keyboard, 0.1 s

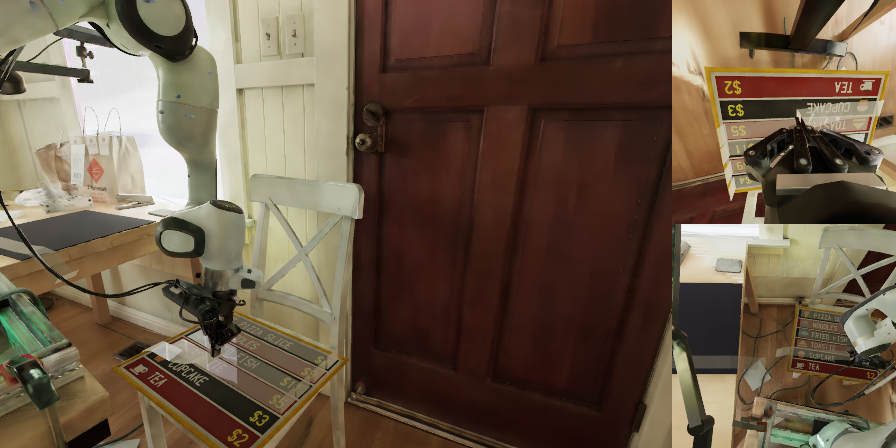R -280 501 662, -16 99 -5, -83 -10 55, 2. Camera 325, 0 29 96, 100 1 0

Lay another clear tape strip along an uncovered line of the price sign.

> d8 f9 s5 x2
